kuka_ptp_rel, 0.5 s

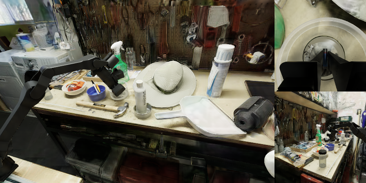R joints -31 140 134 -57 5 10, 484 -314 22, 32 -30 -90, -68 -73 0, 11. Camera -101 -617 452, 79 26 -56, 27 -96 -8

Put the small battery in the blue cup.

PTP_REL {A1 -0.01, A2 0.00, A3 0.00, A4 -0.03, A5 -0.15, A6 0.00}
GRIP(0.0)
